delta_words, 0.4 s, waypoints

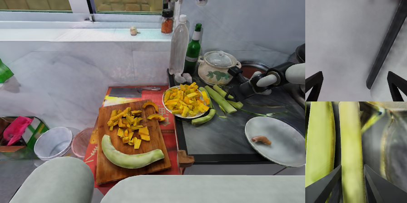R 357 484 505, -24 86 46, 89 1 45, 28. L -319 893 -2, 0 100 0, 97 0 25, 89. Base. Camera 508, 0 71 70, 100 0 0

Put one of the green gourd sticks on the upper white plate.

R right 0 tipaway 0 close 9 L right 0 tipleft 1 B500500500
